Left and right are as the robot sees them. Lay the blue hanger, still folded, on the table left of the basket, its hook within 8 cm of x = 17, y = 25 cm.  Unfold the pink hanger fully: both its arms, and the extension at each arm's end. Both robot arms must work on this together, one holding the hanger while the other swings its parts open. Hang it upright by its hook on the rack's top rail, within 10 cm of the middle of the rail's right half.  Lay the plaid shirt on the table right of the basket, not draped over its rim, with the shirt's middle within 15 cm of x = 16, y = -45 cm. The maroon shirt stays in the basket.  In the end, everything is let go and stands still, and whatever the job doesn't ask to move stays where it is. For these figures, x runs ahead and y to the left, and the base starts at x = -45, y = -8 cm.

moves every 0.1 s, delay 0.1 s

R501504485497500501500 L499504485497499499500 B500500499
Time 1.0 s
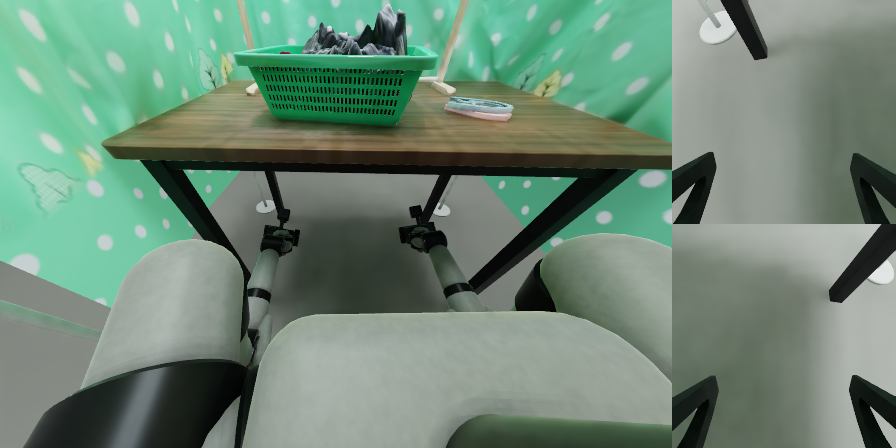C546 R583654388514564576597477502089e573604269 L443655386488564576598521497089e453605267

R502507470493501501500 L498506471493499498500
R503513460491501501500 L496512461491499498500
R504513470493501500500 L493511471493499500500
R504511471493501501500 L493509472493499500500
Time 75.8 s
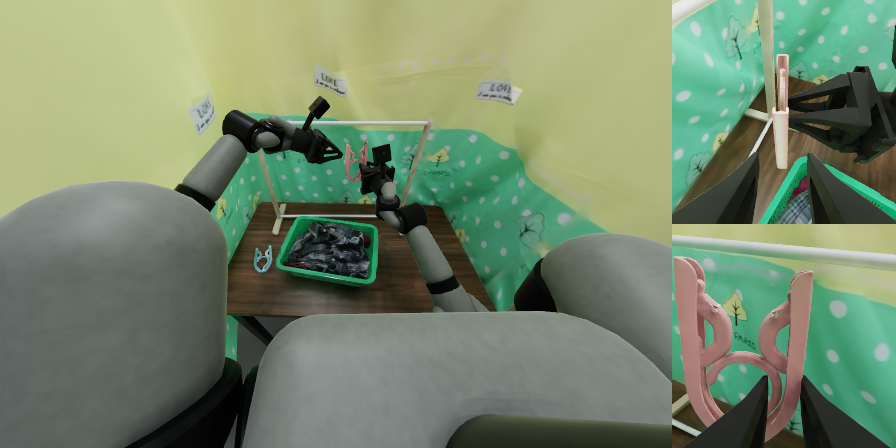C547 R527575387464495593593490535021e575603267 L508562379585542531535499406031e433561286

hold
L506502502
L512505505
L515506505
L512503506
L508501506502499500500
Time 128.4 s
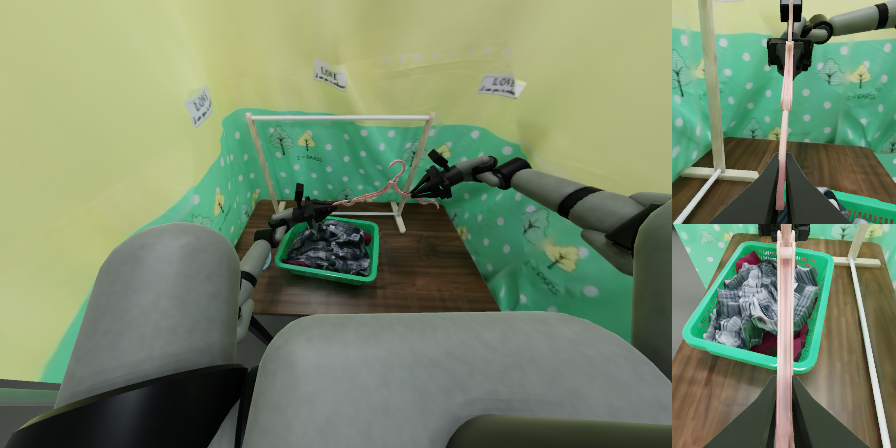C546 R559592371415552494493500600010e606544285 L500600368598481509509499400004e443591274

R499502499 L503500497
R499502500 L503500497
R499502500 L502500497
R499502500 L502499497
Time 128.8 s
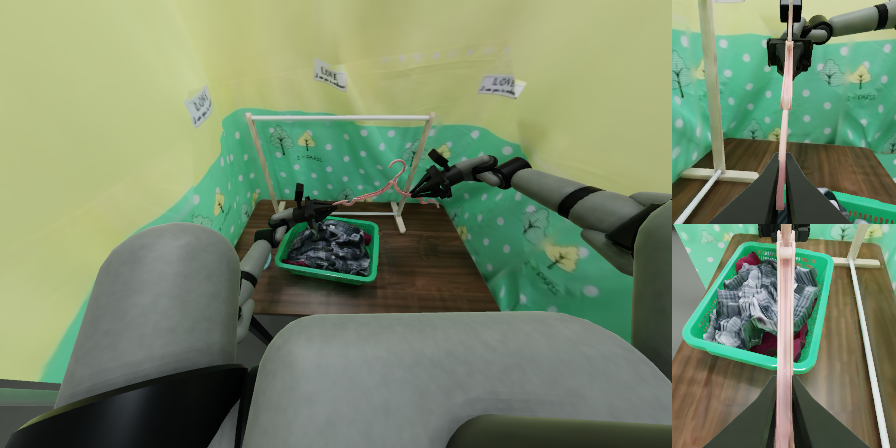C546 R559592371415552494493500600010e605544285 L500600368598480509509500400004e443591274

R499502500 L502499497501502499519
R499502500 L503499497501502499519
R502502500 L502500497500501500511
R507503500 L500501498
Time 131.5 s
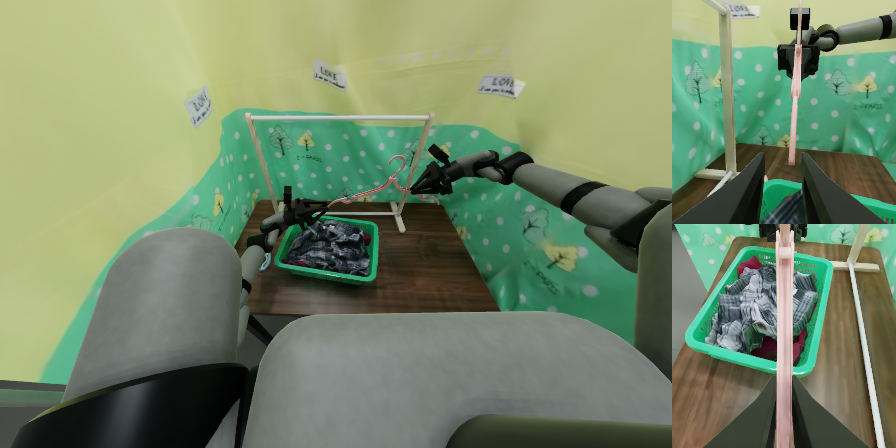C546 R558588371415553494493500600010e606542285 L491598368595474516516499401026e442593270

R502470510498514498492 L477464512503483490516
R503472512498518498492 L475467512503483490511
R500480509496519497492 L486483507501490494506
R496484507495519497492 L495495502500497498500e497500498
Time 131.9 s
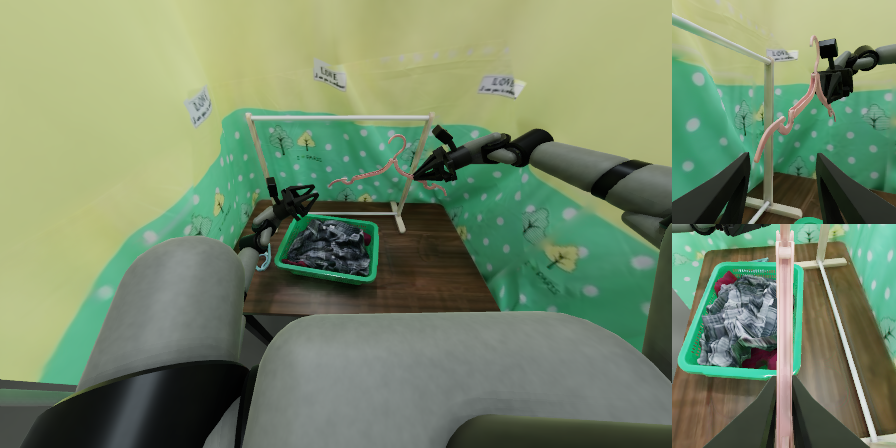C546 R559577375417555509514505599010e609533281 L483585372586461533536500407043e441596265

R493484506496519497492 L498500501e496499500
R491484506497519498491 L498499501
R490486505497518498491 L499498502
R489488504496518497492 L499498502
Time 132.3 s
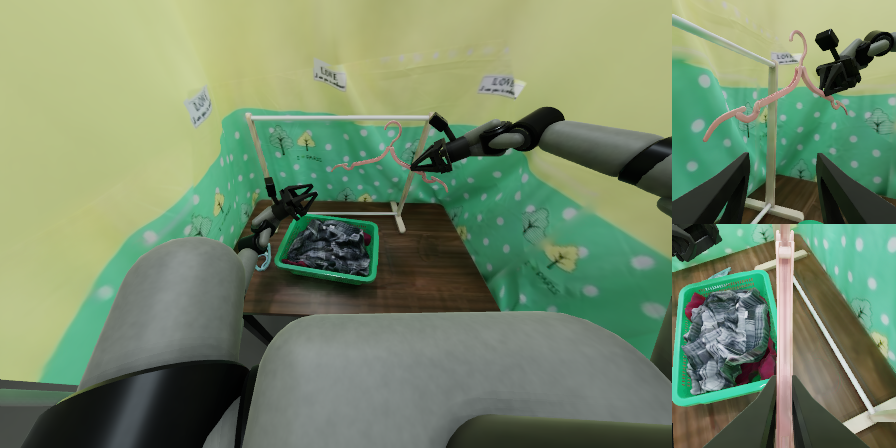C546 R555571378425559528542509590010e610526278 L482585372585461534537499407043e440596264

R488488503496519497492 L499499501
R486487503497518498492
R490493501498510499492
R491495501498508499492
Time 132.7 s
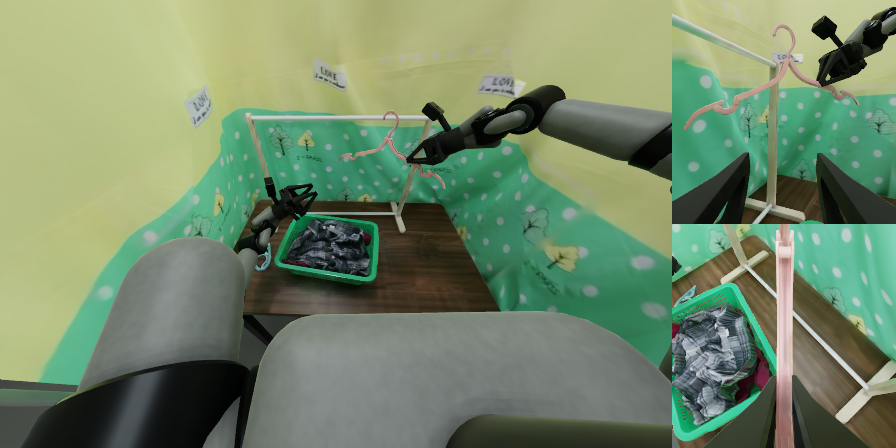C546 R552565380437564544564511576010e609521277 L482585372585461535537499407043e440595264

R490497501496511499491
R487494501497510499491
R489495500499505499491
R493498499499504499491
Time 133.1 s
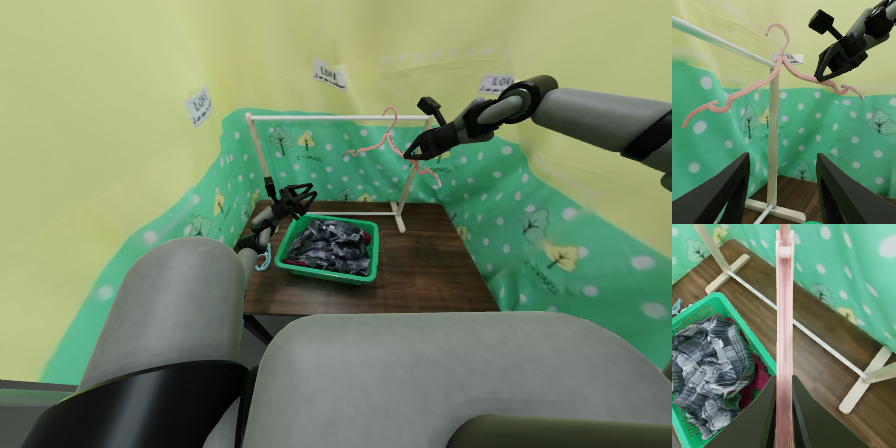C546 R550563381445567550574512566010e608520279 L482584372585460535538499407043e440595264

R494499500498506499491
R490497500498507500491
R489495500498507500491
R492497500498506499491
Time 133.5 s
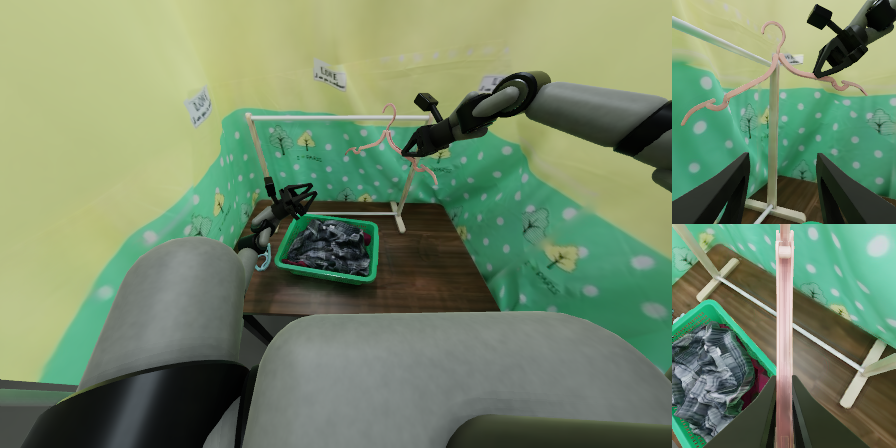C546 R548561382451568554581513558010e606520281 L482584372585460535538499407043e440595264

R494499500499503500491
R497501499
R499503499
R499504499
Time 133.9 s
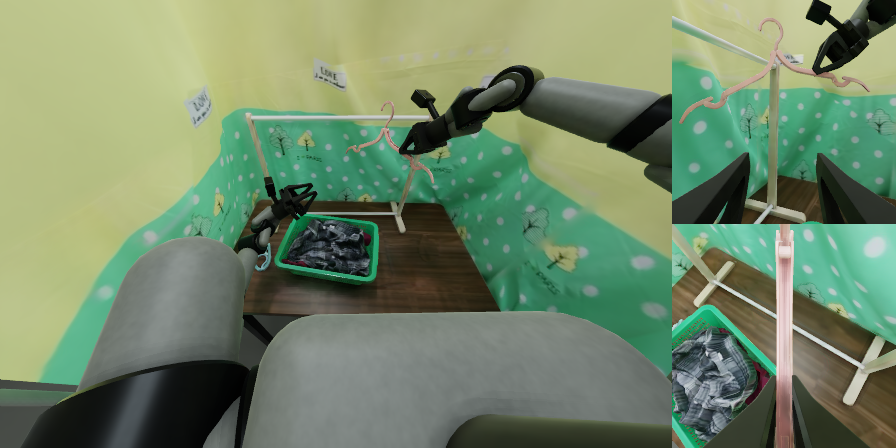C546 R546560382453569555583513554010e605520282 L482584372585460535538499407043e440595264

R499503499
R499503499
R499503499
R500503499
R500502500
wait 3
R496503509
R493505518
R493505513
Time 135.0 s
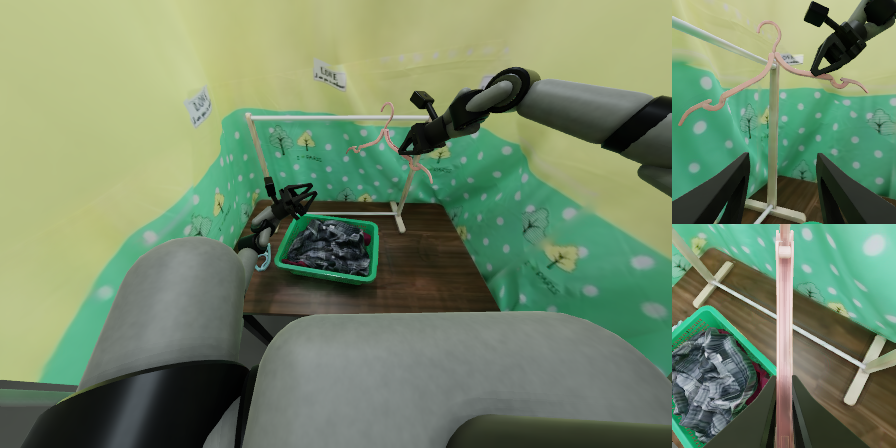C546 R546562384453569555583514553010e604520283 L482584372585460535538499407043e440595264

R491502511
R493503512
R494503510
R493503508501500500491
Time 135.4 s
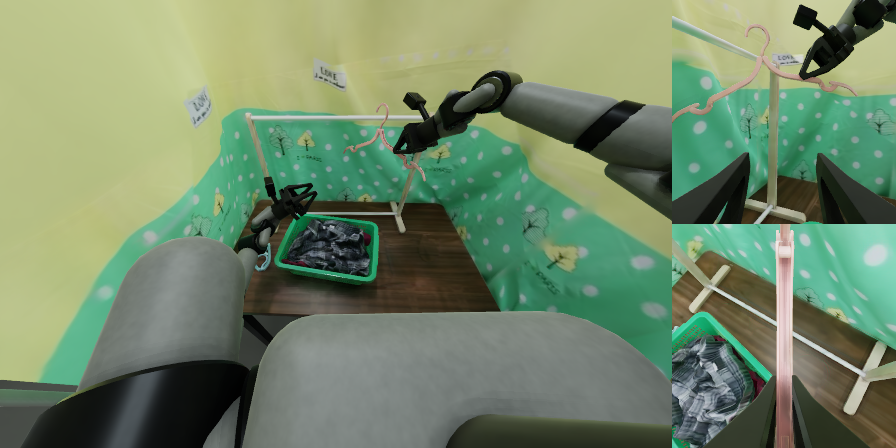C546 R544563389453569555583514554010e601523288 L482584372585460535538499407043e440595264

R495503508
R496504508
R498503506
R499503506
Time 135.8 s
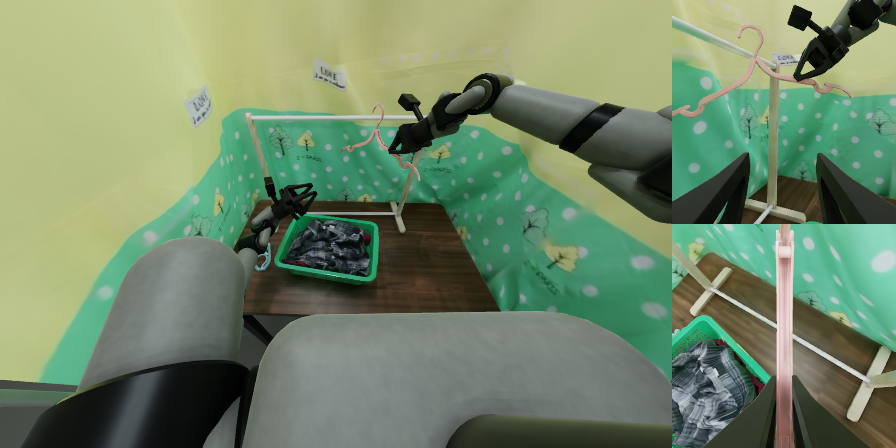C546 R541564391453569555583514554010e599524290 L482584372585460535538499407043e440595264

R498503506
R497504507502500499491
R496503507
R498502505
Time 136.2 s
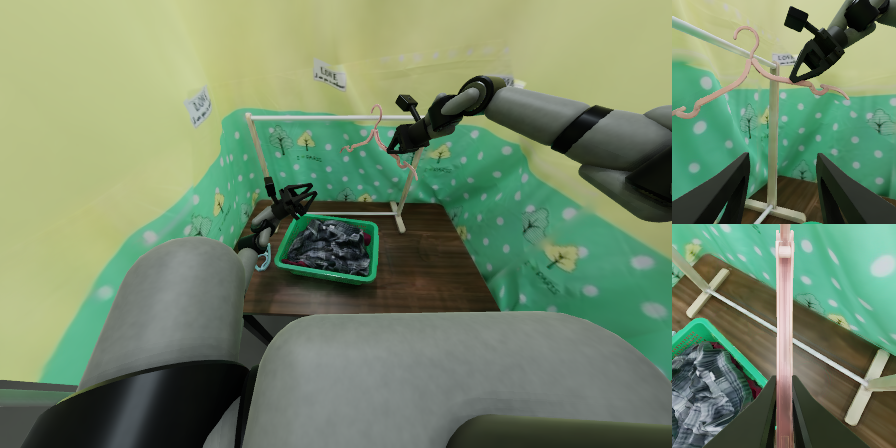C546 R540565393454569556583513554010e598525292 L482584372585460535538499407043e440595264

R500501503
R500501502
R500501502
hold
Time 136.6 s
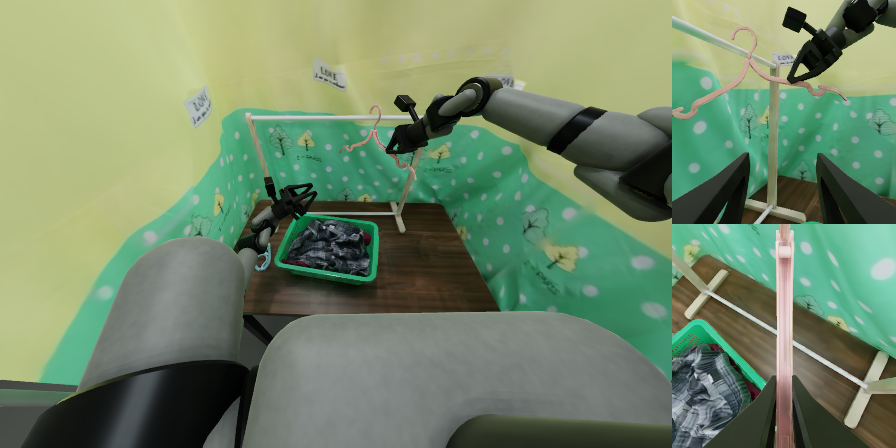C546 R540565393454569556583512554010e597525292 L482584372585460535538499407043e440595264

hold
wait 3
R500500504
R500500508501500501491
R497503508
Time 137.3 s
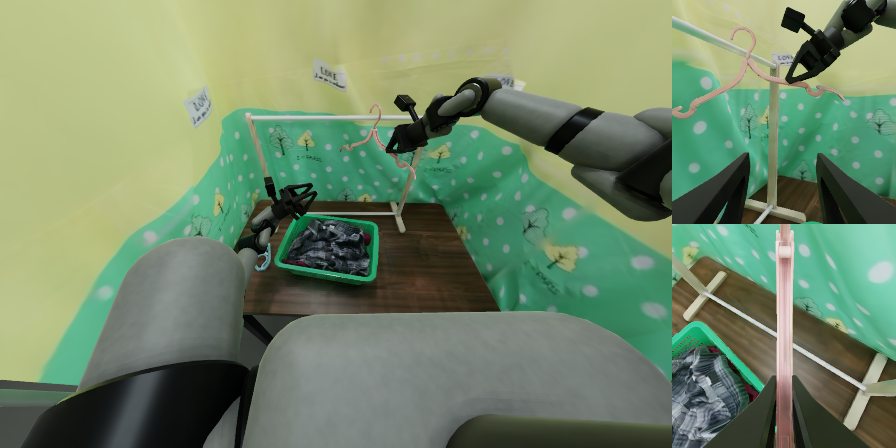C546 R540565395454568557584512554010e597526293 L482584372585460535538499407043e440595264

R493506508502500501491
R493510507
R494511505501499500491
R497508503
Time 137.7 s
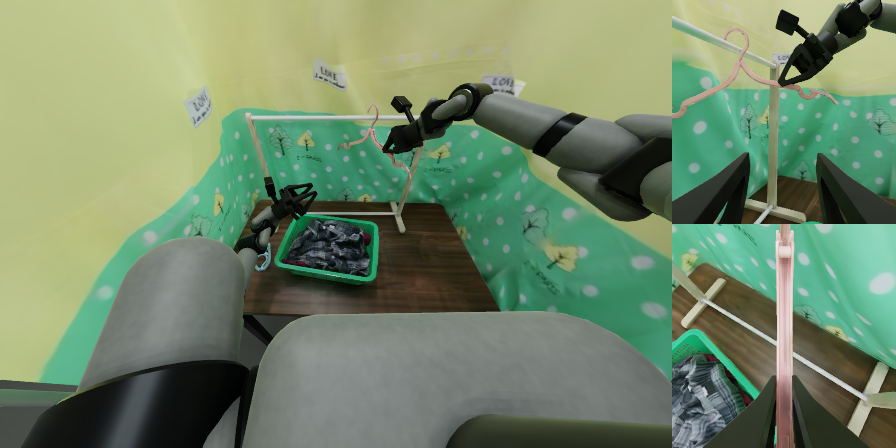C546 R538567398453566558583511554010e595528295 L482584372585460535538499407043e440595264

R497508502502500500491
R498508502503500500491
R499510502503500499491
R500508500
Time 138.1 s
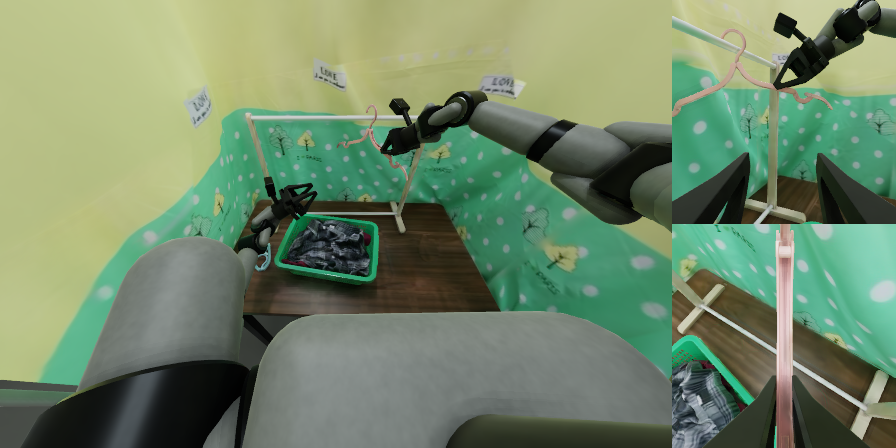C546 R537568400452564561583510555010e595529295 L482584372585460535538499407043e440595264

R500508500502500499491
R499508501503500500491
R500510501
R502509499
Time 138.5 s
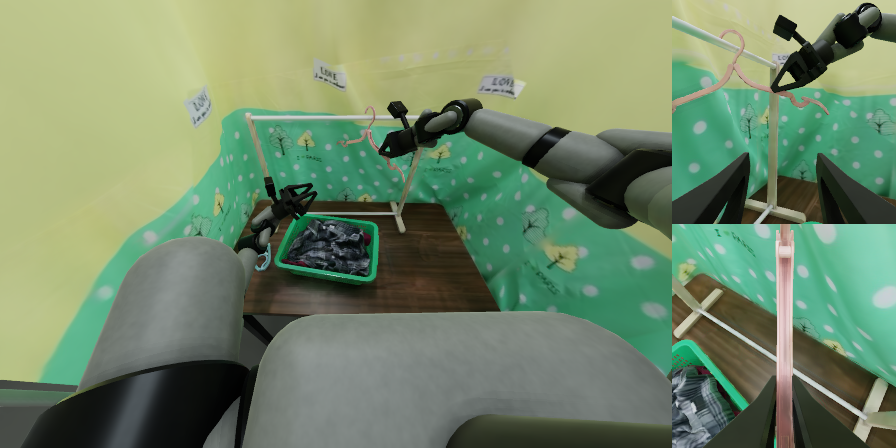C546 R536570401452561563583508555010e595531295 L482584372585460535538499407043e440595264

R501504499
hold
R501502499
R501502499
R501502499
R501502500
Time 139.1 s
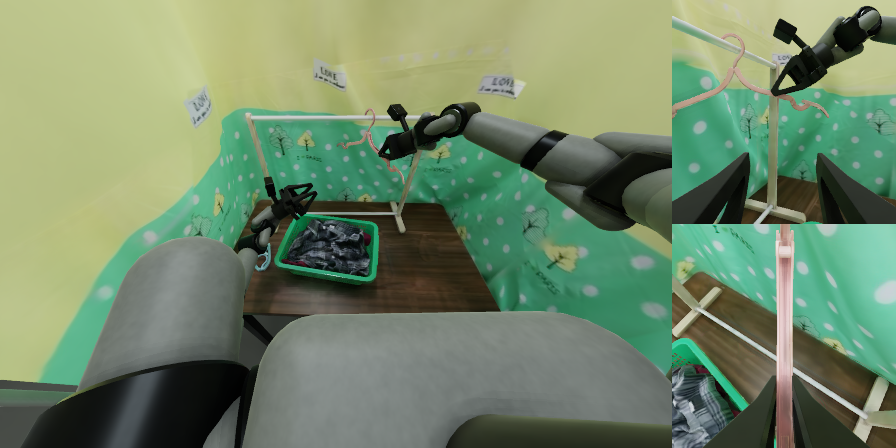C546 R536571401452561563583508555010e595532295 L482584372585460535538499407043e440595264

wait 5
R500503500
R500505500
R500506501
R500508501
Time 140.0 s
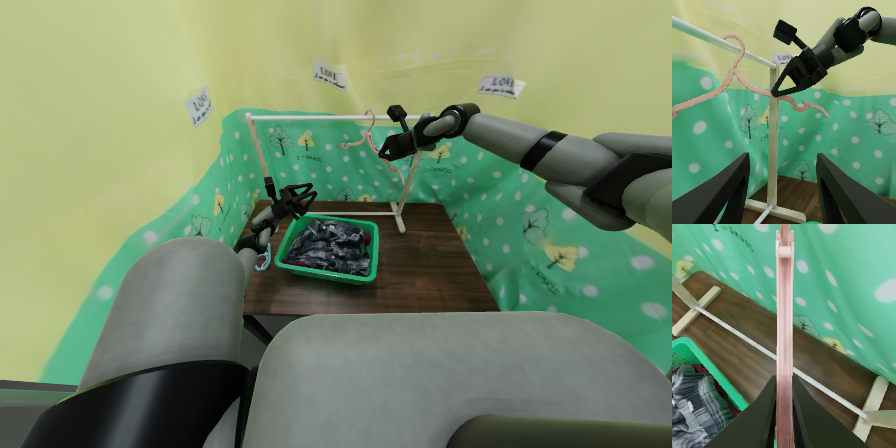C546 R536572401452561563583508555010e595532295 L482584372585460535538499407043e440595264

R500507500500500500536
R499505500500500500536
R499503500500500500529
R499503500500500500509
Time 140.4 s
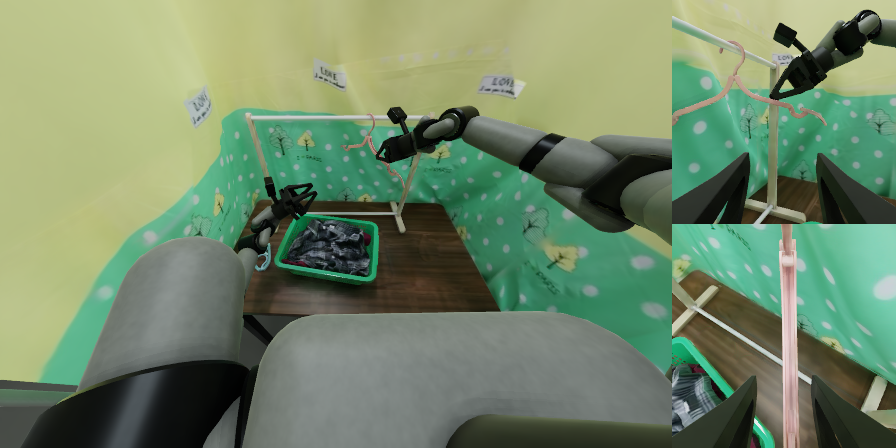C546 R537573401453561563583507555040e595533295 L482584372585460535538499407043e440595264

R499503500
R499503500
R500503500
R505491492 L498507503497497503500
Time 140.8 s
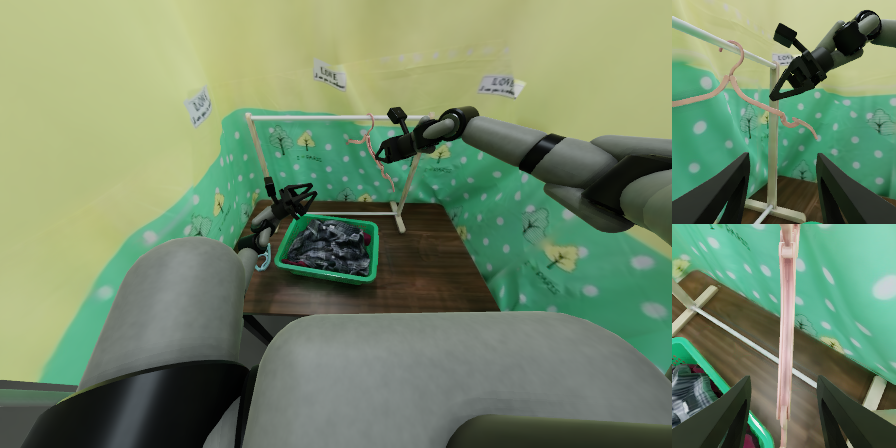C546 R537573401453561564584507555044e596532295 L482584372585460535538499407043e440595264

R510479484 L496513505494494506500
R516471480 L495517505491494507500
R519471479500500499505 L495522505490493507500
R516474475500498498505 L494522505490493508500
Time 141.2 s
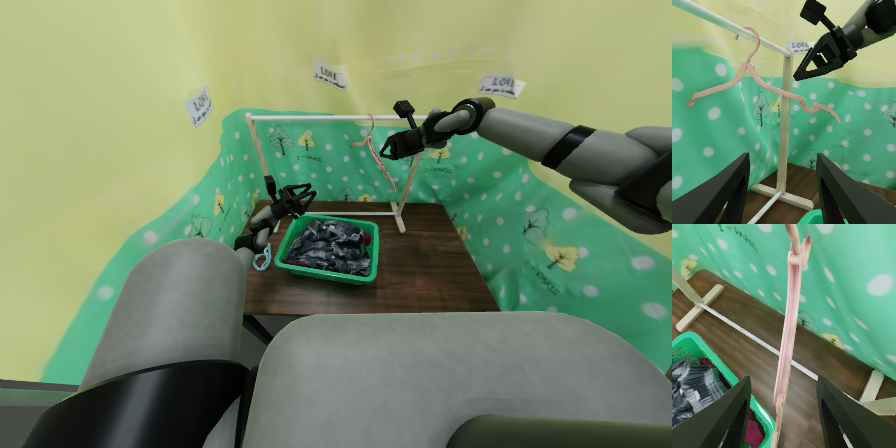C546 R540567395452561563583508555045e600528290 L481587374584468544545495411043e437594262

R514477474 L494520504491494508500
R510490470499496498515 L493519505491493508500
R507504465497494497515 L493520505491493507500
R504511463497493496508 L494520504491493507500
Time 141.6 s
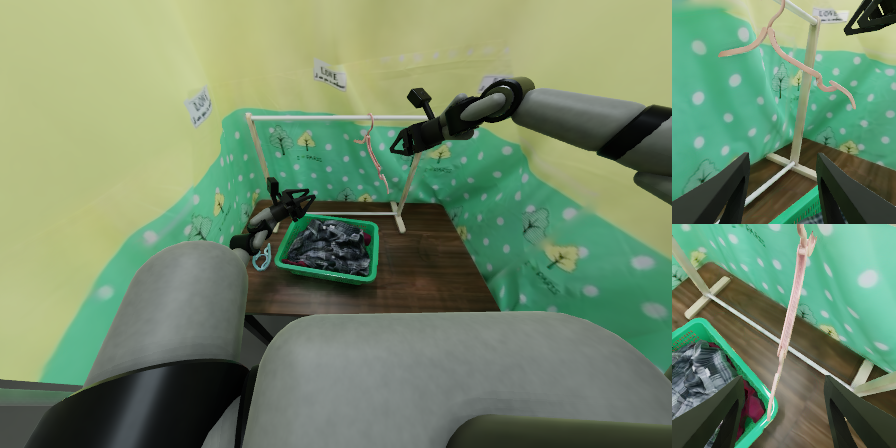C546 R545560384452563561581505559057e606521281 L479593377582482555554489416043e434593260

R504510465498494496515 L493520505491493508500
R503510466498493496515 L493519505491493508500
R504512466498493496509 L493519505491493507500
R499514468498492496513e508498483 L494519504491493507500
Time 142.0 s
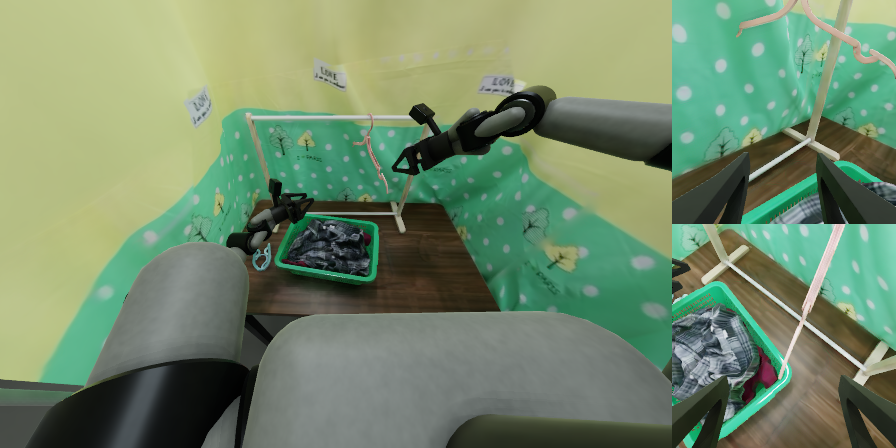C546 R545565369450568553574503567074e611517272 L476599379577497564563485424043e431592259

R493516469497491495512e506501489 L493520503490493508500
R490520470496490495507 L494518503491494508500
R483521476496490495505 L494518502491494507500
R478523482496490494505 L493518502491494507500
